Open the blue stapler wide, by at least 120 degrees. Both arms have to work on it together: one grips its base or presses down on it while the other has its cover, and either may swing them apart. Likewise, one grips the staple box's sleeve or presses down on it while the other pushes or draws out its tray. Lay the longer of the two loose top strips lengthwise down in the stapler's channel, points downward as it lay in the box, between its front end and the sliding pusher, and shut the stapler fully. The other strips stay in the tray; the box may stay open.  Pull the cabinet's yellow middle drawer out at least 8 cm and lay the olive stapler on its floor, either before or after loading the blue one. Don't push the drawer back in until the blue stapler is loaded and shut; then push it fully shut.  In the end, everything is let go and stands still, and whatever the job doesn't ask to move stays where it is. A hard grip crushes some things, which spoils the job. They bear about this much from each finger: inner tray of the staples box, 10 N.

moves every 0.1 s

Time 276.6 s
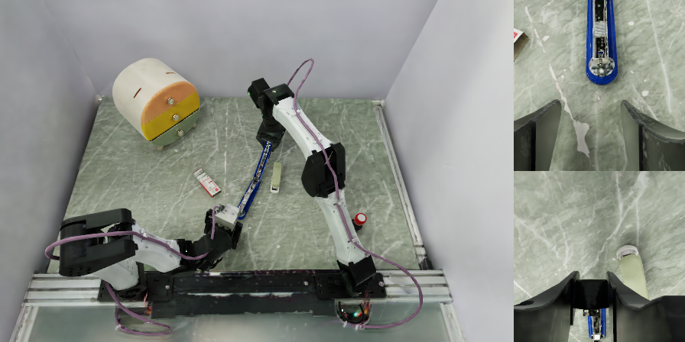C558 R521717410513596524591498460027 L491729346534536587592506461056

L507498500505499493500
L507496501504499493500
L507494501503500494500
L506493501503500494500
L506494501502500495500
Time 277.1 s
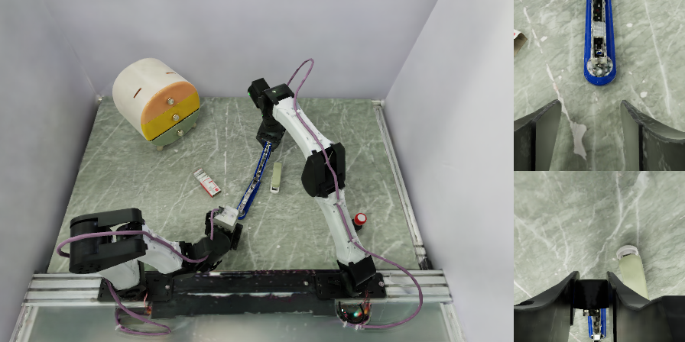C558 R521717410513596524591498460027 L491729346535534587592505461056

L505495500502500496500
L505496500502499496500
L504496500501500496500
L503497500
L502497501
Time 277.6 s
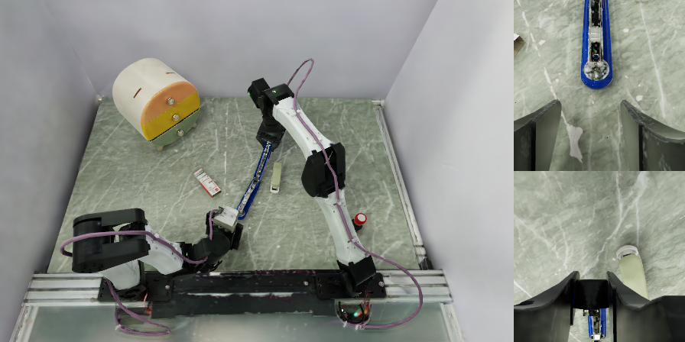C558 R521717410513596524591498460027 L492728346536531588592503462056

L501498500
hold
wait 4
L504503507
L509506514
L513508519
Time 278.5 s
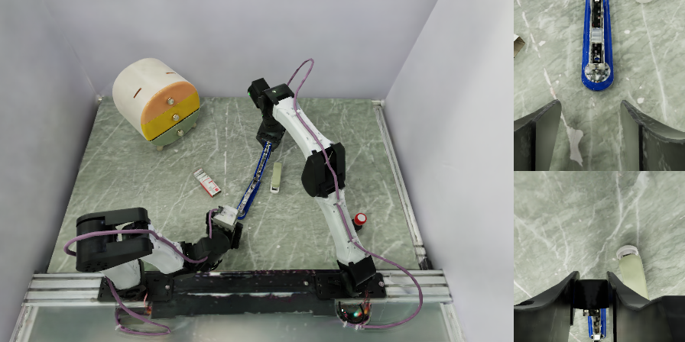C558 R521717410513596524591498460027 L492729347536531588592502462056

L516507520
L522498518501502497500
L524495515502503496500
L521496513502503497500
L518498512501502497500
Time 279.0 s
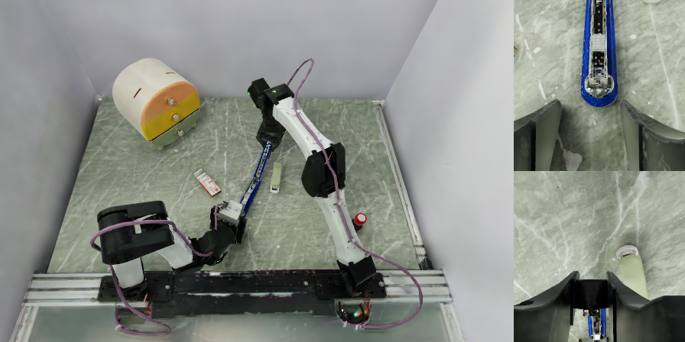C558 R521717410513596524591498460027 L494732353534532588593504463056

L516498511501502497500
L514500510
L514502510
L513503509
L511503507
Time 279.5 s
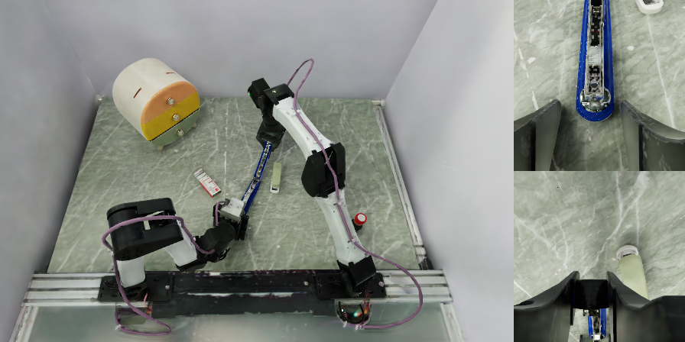C558 R521717410513596524591498460027 L496733355535530589593501463056

L509502505
L508502503
L508503503
L508503503499502501460
L507503503499502501460
